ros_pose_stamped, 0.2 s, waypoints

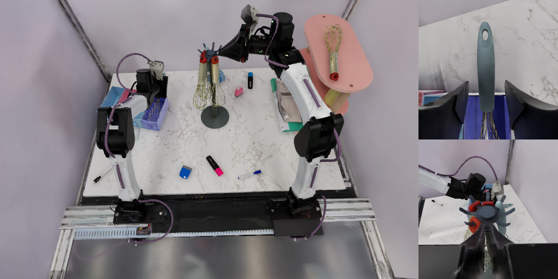R 454 -38 415, 23 97 -2, 97 -23 -2, 6. L 575 253 105, 85 -15 -50, -23 -97 -10, 53. Camera -182 3 956, 48 2 -88, -2 -100 -3
right_pose: {position: {x: 0.4535, y: -0.0383, z: 0.4149}, orientation: {x: -0.563, y: -0.440, z: -0.545, w: 0.439}}
right_gripper: {position: 0.0061}
left_pose: {position: {x: 0.5752, y: 0.2530, z: 0.1048}, orientation: {x: 0.858, y: -0.126, z: 0.498, w: 0.014}}
left_gripper: {position: 0.0532}

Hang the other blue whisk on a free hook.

right_pose: {position: {x: 0.4534, y: -0.0383, z: 0.4151}, orientation: {x: -0.563, y: -0.439, z: -0.545, w: 0.439}}
right_gripper: {position: 0.0025}
left_pose: {position: {x: 0.5835, y: 0.2508, z: 0.1038}, orientation: {x: 0.851, y: -0.122, z: 0.511, w: 0.018}}
left_gripper: {position: 0.0541}
